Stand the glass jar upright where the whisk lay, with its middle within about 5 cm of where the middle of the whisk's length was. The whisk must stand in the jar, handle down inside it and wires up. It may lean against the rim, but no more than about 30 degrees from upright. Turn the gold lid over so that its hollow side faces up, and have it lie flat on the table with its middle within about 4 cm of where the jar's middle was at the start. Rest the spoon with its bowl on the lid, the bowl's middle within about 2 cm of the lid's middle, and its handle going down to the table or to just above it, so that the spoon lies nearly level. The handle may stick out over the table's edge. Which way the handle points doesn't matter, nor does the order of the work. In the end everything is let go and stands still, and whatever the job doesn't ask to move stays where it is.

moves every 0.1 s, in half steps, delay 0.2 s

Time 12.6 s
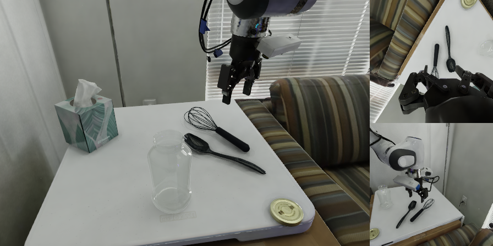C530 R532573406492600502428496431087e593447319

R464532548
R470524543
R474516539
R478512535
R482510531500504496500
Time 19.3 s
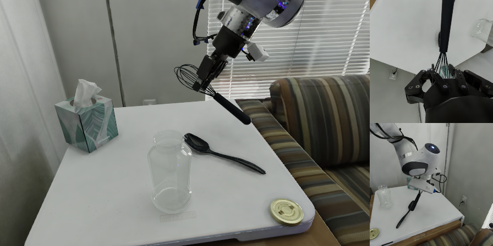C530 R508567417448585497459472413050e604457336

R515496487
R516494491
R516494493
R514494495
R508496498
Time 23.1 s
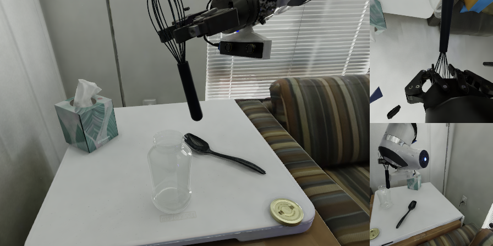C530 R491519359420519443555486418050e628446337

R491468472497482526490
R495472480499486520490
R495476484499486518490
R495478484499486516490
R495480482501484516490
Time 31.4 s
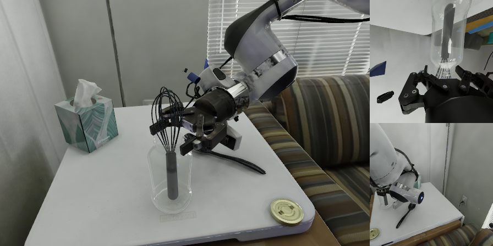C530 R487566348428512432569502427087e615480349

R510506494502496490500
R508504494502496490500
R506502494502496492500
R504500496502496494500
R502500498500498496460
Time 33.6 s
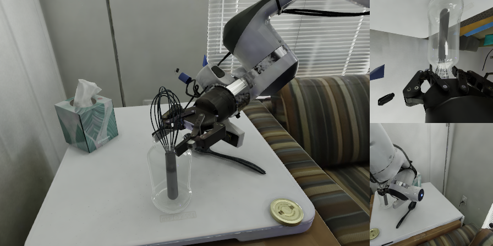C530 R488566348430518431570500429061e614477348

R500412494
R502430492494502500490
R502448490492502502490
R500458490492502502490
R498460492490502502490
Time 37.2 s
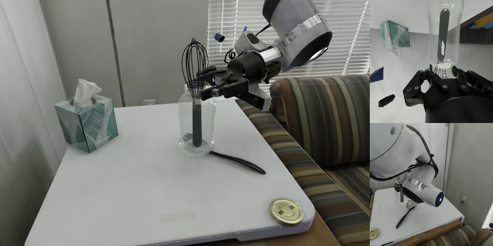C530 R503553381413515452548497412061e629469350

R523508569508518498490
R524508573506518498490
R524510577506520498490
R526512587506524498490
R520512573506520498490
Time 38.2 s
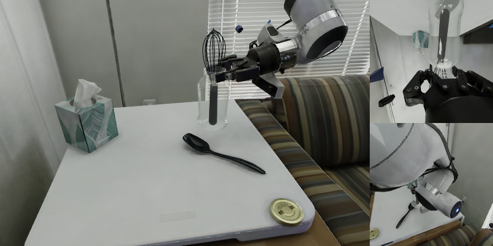C530 R515553409405516474526498404061e635470351

R499560530502510500490
R493556522504508500490
R491552516504506498490
R491544516506504498490
R489540513506502498490
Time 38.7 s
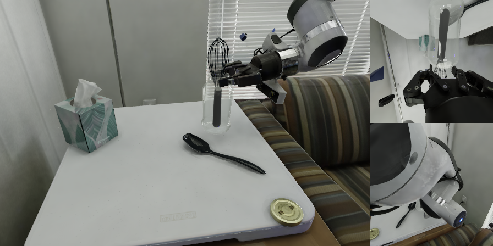C530 R518559415404516479521497402061e636475352

R489538511508502496490
R488536509508502496490
R490534506508500496490
R490534506506500496490
R492532506506500496490
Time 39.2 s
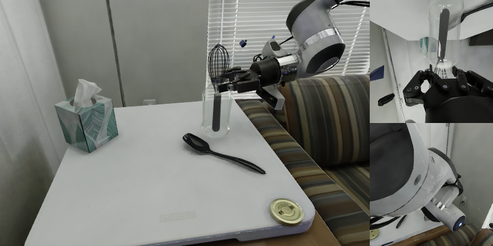C530 R518563416403515480520497402061e636479353

R492528506506500496490
R492524506508500496490
R492522506508500496490
R492520504508500496526
R492520504506500496526
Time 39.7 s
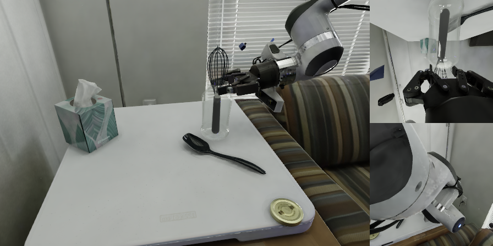C530 R518565416403515480520497402061e635480353

R494514502504500496526
R498514502502500496520
R504516500502502496511
R506516498
R506514496
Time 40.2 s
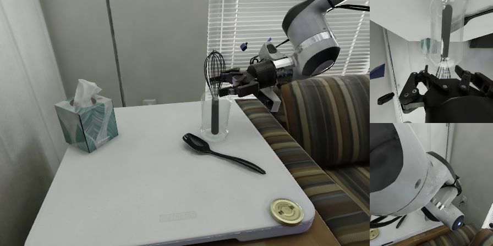C530 R516566417403516481520500402086e634481353

R504508494
R502502494
R502498496
R502498496
R502498496
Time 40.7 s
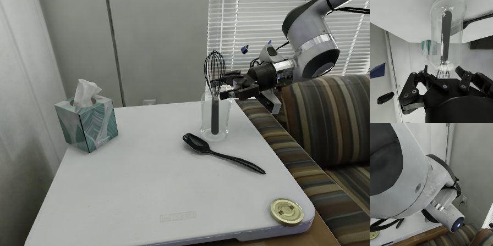C530 R517568417403517481519500402087e634482353

R502498496
R502496496
R502496496
R502496496
R502496498
R502496498
R502496498
R502496498
R502496500
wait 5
R526496505500500492500
R552492511503500484500
R580488508503498476500
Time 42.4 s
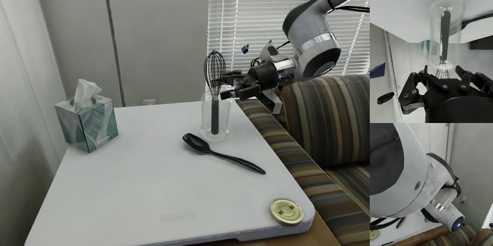C530 R517568417403518481519500402087e634480353

R598486503503498470500
R604486495502496466500
R586496462501494470500
R567508433501490474500
R550518410499488478500
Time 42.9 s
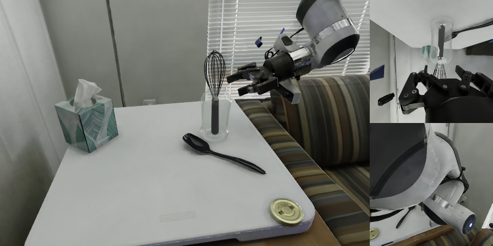C530 R531566419407531481520502402087e639471351

R532518427499492484500
R526518425503492486500
R526518423505490488500
R528520413504488490500
R523514433504490492500
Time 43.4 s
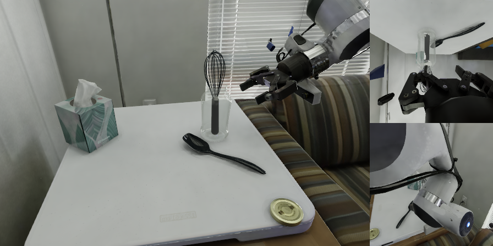C530 R539569406412540476526500403087e641460347

R523512431504490492500
R523512429504490492500
R524516417504488492500
R519510437504490494500
R519510435504490494500
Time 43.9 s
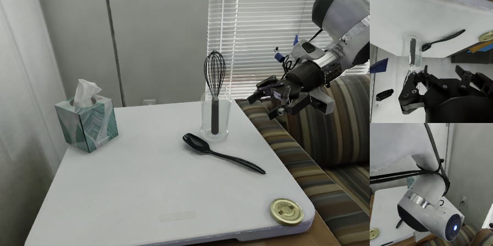C530 R543573391416545471532500405087e641454344

R521510433504490494500
R522514421504490492500
R517508441504492494500
R517508437504492494500
R515508435506490494500
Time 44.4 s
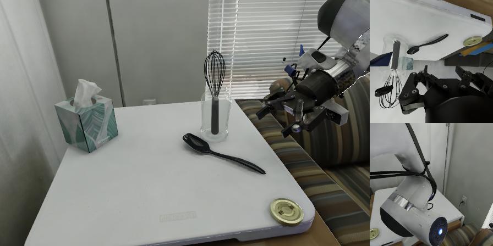C530 R547577377420549466539500408087e641450341

R516510423506490494500e507476482
R509506442504492496500e511484489
R509506438504492496500
R513508437504490496500
R516514427504488494500
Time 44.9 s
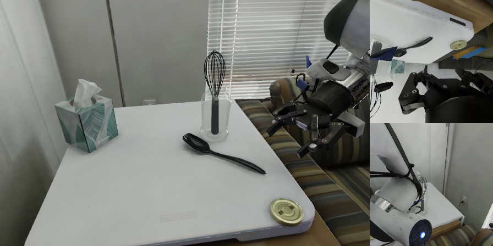C530 R551580363424553462545499410087e641446339

R509508444504490496500
R505518446504492496500e514504503
R500526452504492498500e519518513
R498532454504492498500
R494534460502494500500
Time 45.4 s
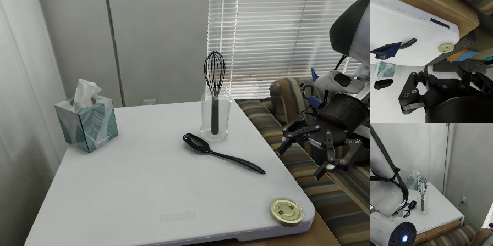C530 R554584350429557458550499413087e641445337

R489528477
R482528491e532548532
R478528501e538554534
R476526505500502506500
R476526507496504506500
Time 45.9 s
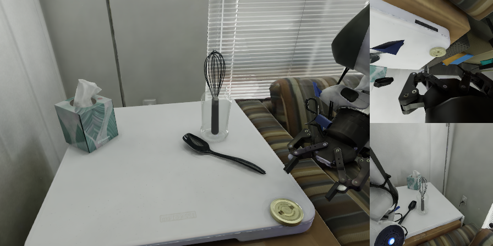C530 R556590341433561457554499416087e643447339

R476524509496504506500
R473522511498504506500e535556530
R471520515498502506500e537558528
R471520517498504506500
R473514519496506506500
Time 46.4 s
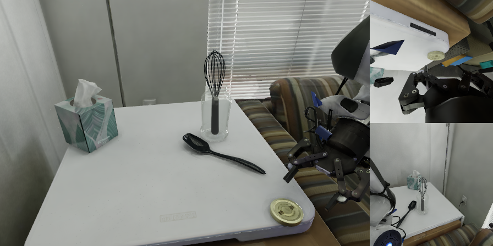C530 R556594339434561456555500417087e647452342

R473510521496508504500
R473504521496506504500e519534515
R473502521496506504500e515530513
R473500521496506504500
R477500521496506504500
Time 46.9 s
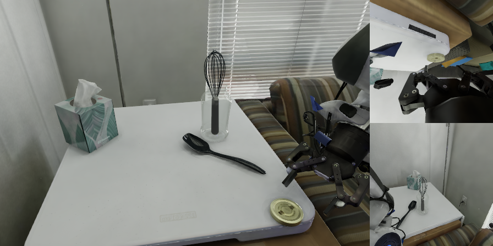C530 R556596339434560456556501417087e651457344

R479502519496506504500
R485502513
R492502506
hold
hold
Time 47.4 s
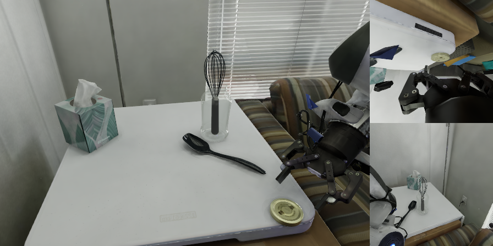C530 R553596341431559457553500415087e652459346

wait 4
R504500498
R504500498
R504500498
R504498498
R494512492
R485526485
R481538483
R477544481
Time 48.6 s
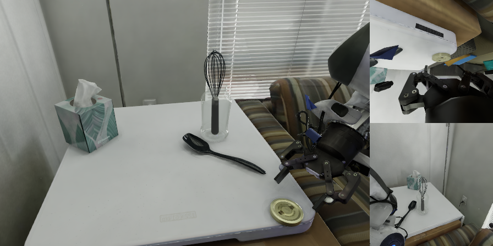C530 R552597342431558457553500415087e653461346

R479544485e507562522
R482542493e513562521
R486534499
R486522503
R490514506
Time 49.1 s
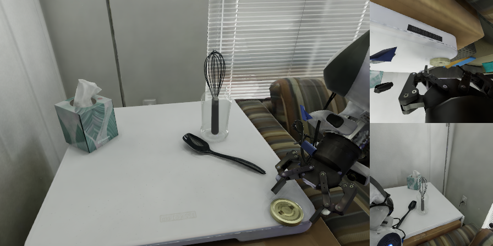C530 R551602338433560457554500416087e652466348

R492510506
R492508506e516526505
R492508504e516524505
R492506502498502502460
R494504500498502502460
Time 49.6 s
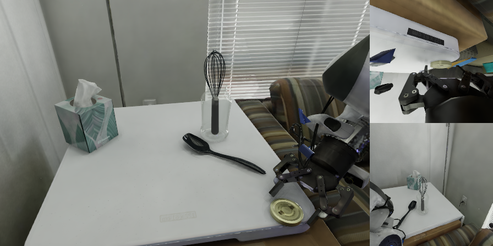C530 R550604339432559457554500416087e653470349

R496502500500500500460
R498500500500500500460
R500498500500500500460
R500500500500498500460
R502500500500498498460
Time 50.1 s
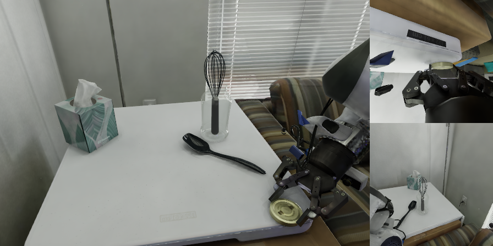C530 R549605339431558457553500415065e655472350

hold
hold
hold
hold
R502486498
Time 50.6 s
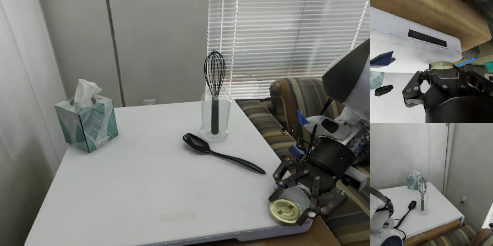C530 R549605339431558457553500415065e655472350

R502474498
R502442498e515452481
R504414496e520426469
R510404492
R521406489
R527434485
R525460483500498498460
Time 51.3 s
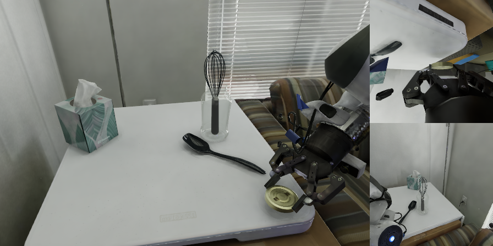C530 R546595341430558457552500415062e656467348

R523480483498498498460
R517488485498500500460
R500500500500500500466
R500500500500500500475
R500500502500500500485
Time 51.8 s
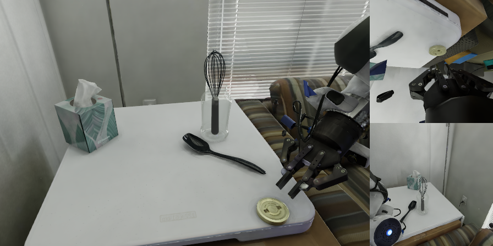C530 R548590340431559457553501415020e658460345

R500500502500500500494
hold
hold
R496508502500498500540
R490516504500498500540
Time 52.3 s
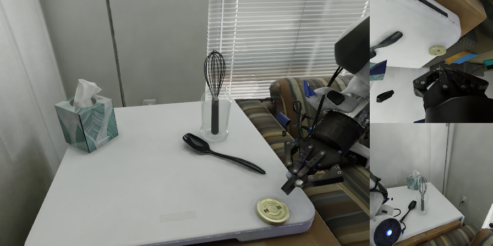C530 R548590340431559457553500415000e658460345

R486524503500496500540
R484530503500496500540
R480536503498494502540
R480538503498494502540
R480542503498494502540
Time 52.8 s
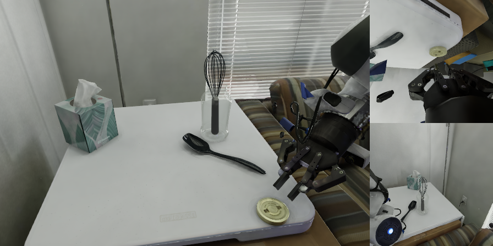C530 R547591340432560457554500416034e656461346

R480544501498496502540
R482546499498496502531
R484546497500498502522
R488538497500498502514
R490536500502498502505
